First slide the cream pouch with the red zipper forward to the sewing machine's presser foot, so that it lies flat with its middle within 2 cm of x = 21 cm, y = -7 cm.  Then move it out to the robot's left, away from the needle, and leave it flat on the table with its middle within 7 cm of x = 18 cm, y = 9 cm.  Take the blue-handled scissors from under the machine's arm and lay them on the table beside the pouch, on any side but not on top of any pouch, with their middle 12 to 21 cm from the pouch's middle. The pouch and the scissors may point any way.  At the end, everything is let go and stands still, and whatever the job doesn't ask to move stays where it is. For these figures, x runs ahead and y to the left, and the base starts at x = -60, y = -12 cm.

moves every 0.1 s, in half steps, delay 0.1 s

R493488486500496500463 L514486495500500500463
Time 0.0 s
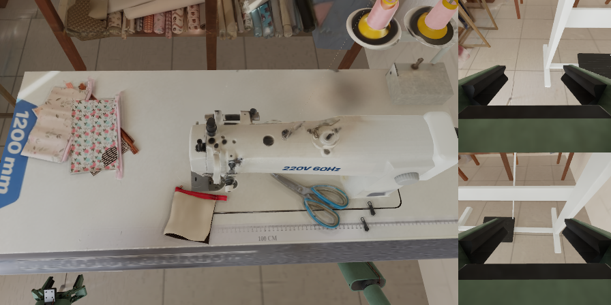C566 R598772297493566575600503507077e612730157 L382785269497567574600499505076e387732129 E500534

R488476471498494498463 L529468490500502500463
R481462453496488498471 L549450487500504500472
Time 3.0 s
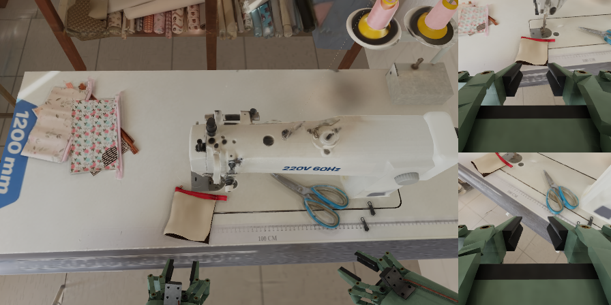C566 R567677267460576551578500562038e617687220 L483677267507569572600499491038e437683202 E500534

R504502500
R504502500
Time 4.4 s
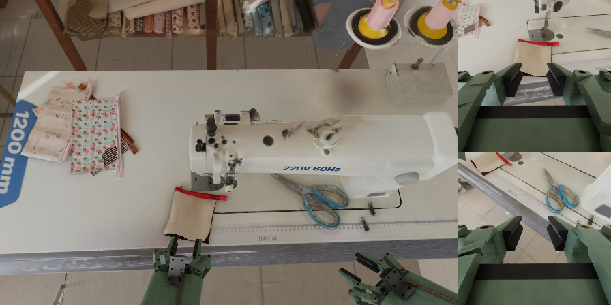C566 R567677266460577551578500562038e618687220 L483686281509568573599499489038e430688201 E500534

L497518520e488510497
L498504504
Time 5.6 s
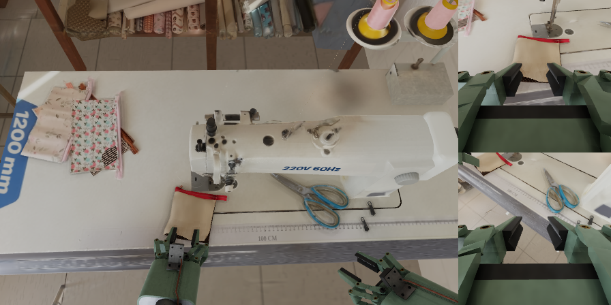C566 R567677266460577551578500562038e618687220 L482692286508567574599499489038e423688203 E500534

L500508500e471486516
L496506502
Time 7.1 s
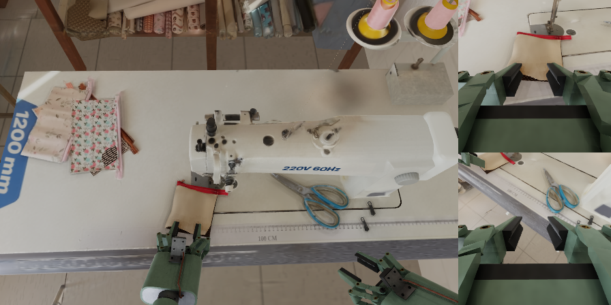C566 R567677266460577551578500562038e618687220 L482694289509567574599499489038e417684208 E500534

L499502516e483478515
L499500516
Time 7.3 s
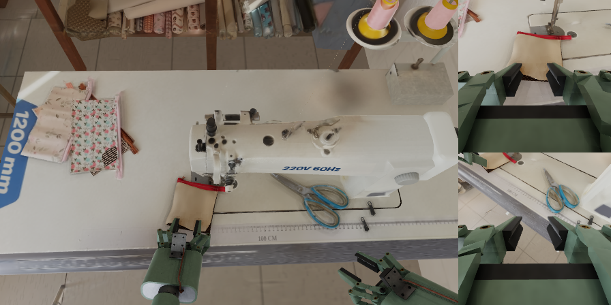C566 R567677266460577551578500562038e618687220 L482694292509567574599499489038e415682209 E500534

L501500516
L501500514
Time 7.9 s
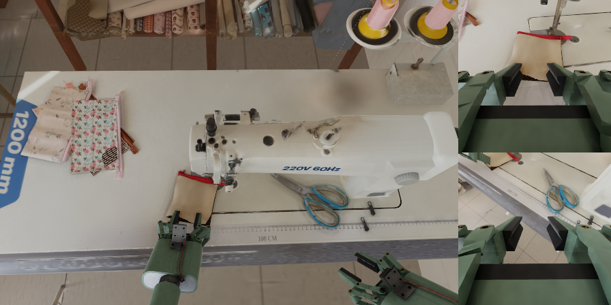C566 R567677266460577551578500562038e618687220 L482694296509567574599499489038e414678211 E500534

L500466500
L500476500
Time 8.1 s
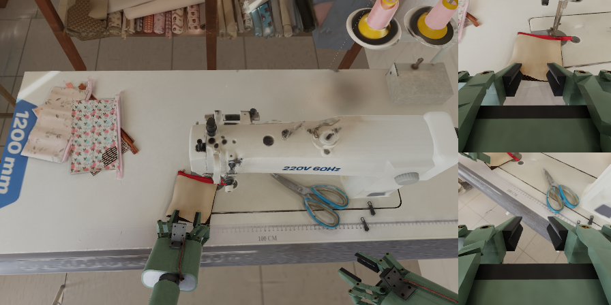C566 R567677266460577551578500562038e618687220 L482693296509567574599499489038e414677212 E500534

L502492500
hold
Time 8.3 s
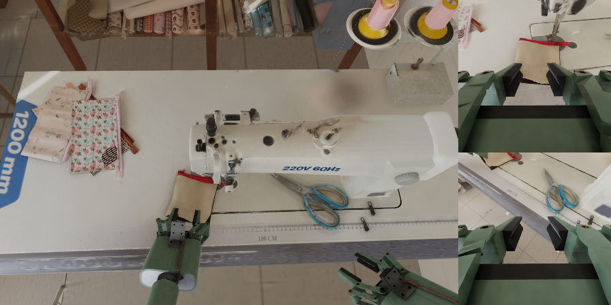C566 R567677266460577551578500562038e618687220 L482690296509567574599499490038e414675213 E500534

hold
L504508506
L505518514
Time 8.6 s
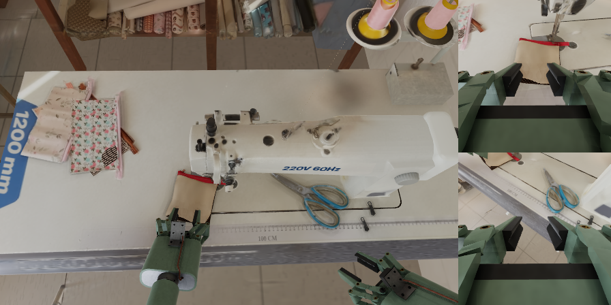C566 R567677266460577551578500562038e618687220 L482690296509567574599499490038e414675213 E500534

L505518514
L504514506
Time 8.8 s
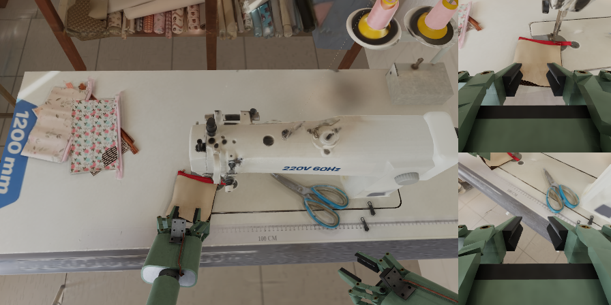C566 R567677266460577551578500562038e618687220 L482692298509567574599499490038e414676212 E500534

L502512500
L490508493e482500503
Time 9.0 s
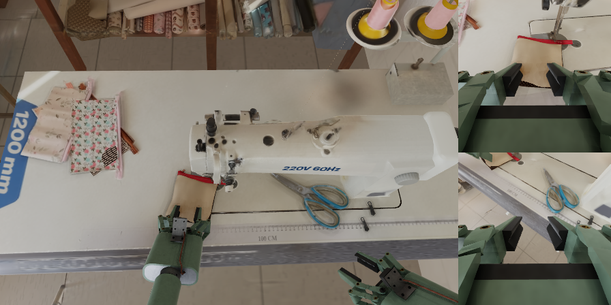C566 R567677266460577551578500562038e618687220 L482694299508567574599499490038e414676212 E500534

L481504487e474500502
L475502484
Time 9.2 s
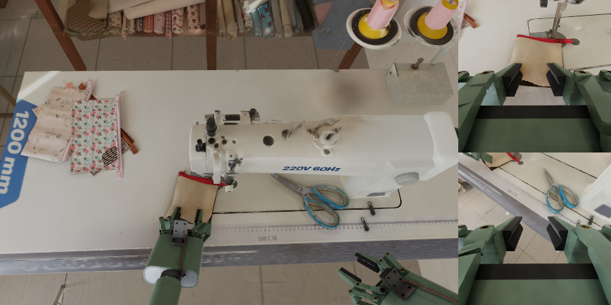C566 R568677266460577551578500562038e618687220 L482694297509567574599499489038e412676212 E500534

L475502482
L475502482
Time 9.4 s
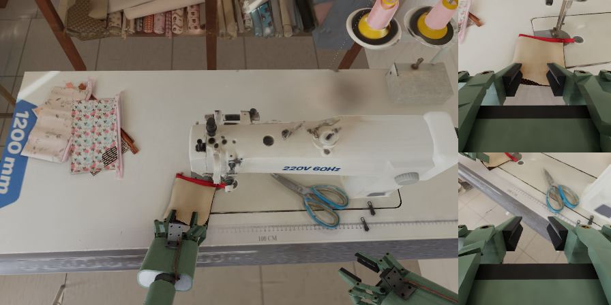C566 R568677266460577551578500562038e618687220 L480694296509567574599499489038e410677212 E500534

L477504482
L477504484
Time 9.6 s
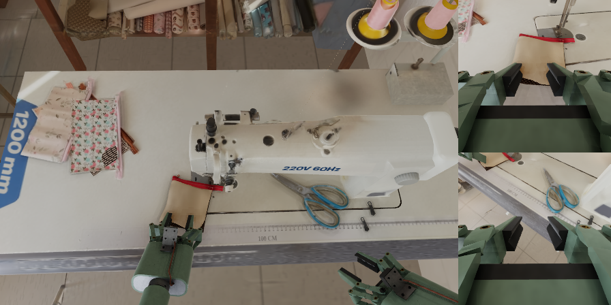C566 R568677266460577551578500562038e618687220 L477694294509567574599499489038e408678212 E500534

L479502487
L476502492
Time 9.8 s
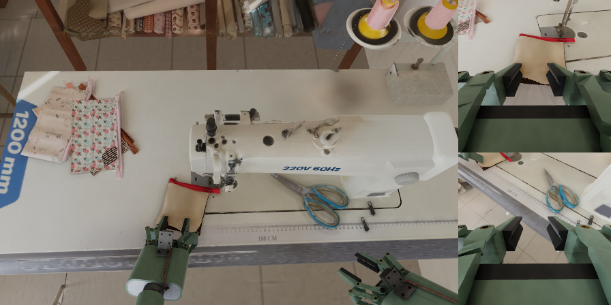C566 R568677266460577551578500562038e618687220 L475694292509566574599499489038e406679211 E500534

L474502496
L470502496
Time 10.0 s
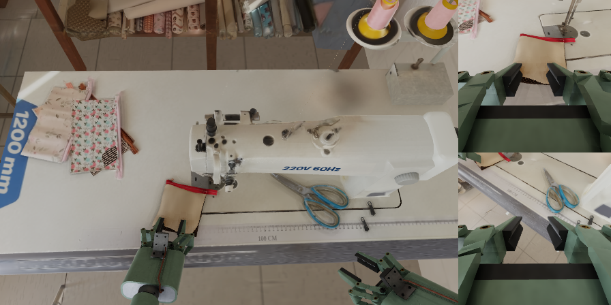C566 R568677266460577551578500562038e618687220 L473694292509566574599499489038e404680211 E500534

L470502496
L470502496
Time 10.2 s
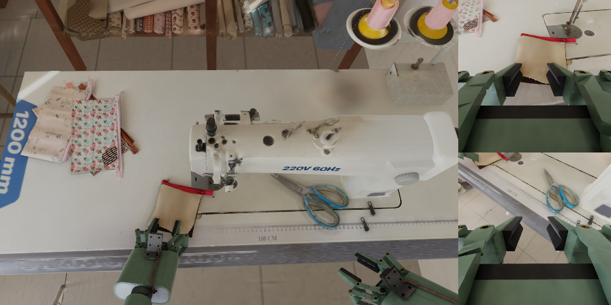C566 R568677266460577551578500562038e618687220 L470694291509566574599499489038e401681211 E500534

L470502496
L470502496
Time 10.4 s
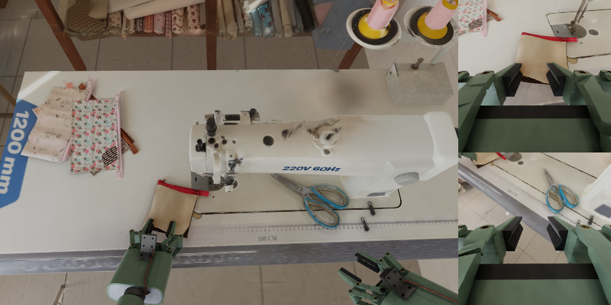C566 R568677266460577551578500562038e618687220 L468694291509566574599499489038e399681211 E500534

L476502496
L476502496
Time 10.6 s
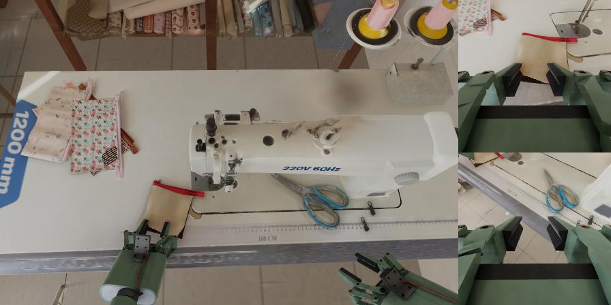C566 R568677266460577551578500562038e618687220 L464694290509566574599499489038e396682210 E500534

L474502496
L470502496
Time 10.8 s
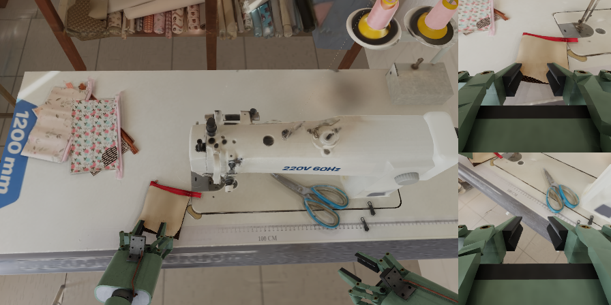C566 R568677266460577551578500562038e618687220 L463694290509566574599499489038e395682210 E500534

L470502496
L470502496
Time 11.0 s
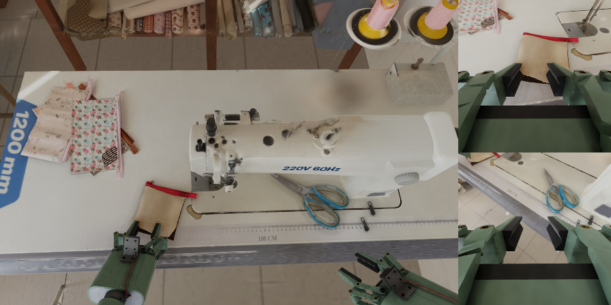C566 R568677266460577551578500562038e618687220 L459694290509566574599499489038e392683209 E500534

L470502496
L470502496
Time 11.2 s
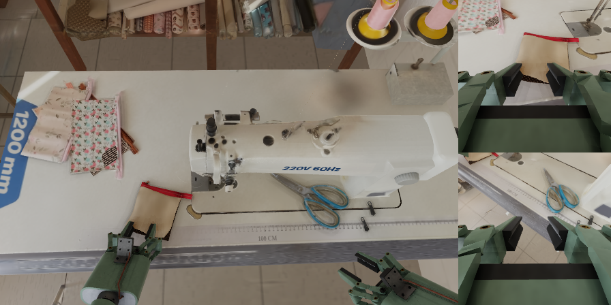C566 R568677266460577551578500562038e618687220 L456694289509566574599499489038e389684208 E500534

L476502496
L476502496
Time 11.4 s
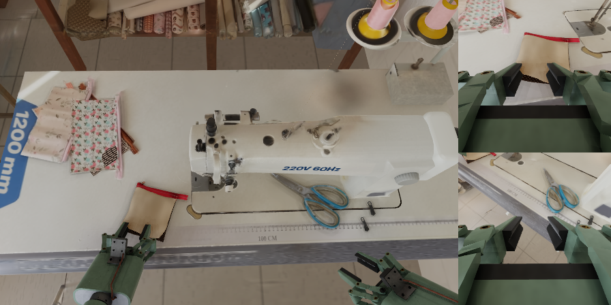C566 R568677266460577551578500562038e618687220 L453694289509566574599499489038e387684208 E500534

L472502496
L470502496
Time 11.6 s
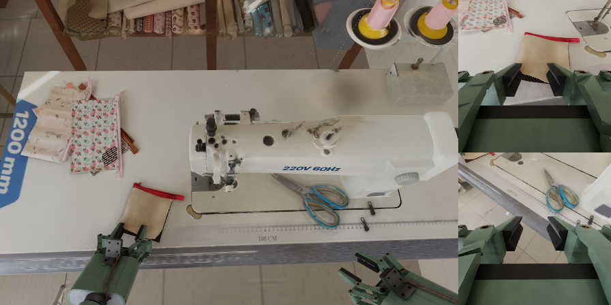C566 R568677266460577551578500562038e618687220 L451694289509566574599499489038e385684207 E500534

L470502496
L470502496
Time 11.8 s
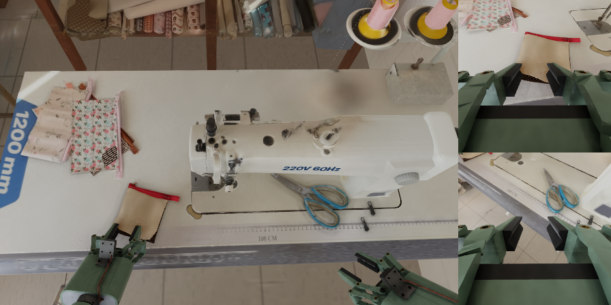C566 R568677266460577551578500562038e618687220 L448694288509566574599499489038e382685207 E500534

L470502496
L470502496
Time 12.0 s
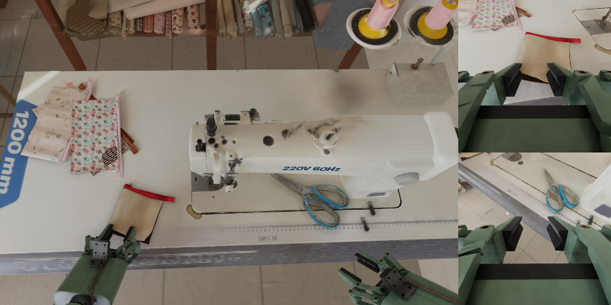C566 R568677266460577551578500562038e618687220 L445694288509566574599499489038e380685206 E500534

L476502496
L488478499
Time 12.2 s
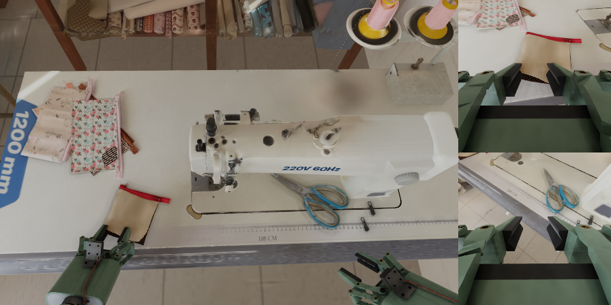C566 R568677266460577551578500562038e618687220 L442694288509566574599499489038e378685205 E500534

L498452500
L497418490
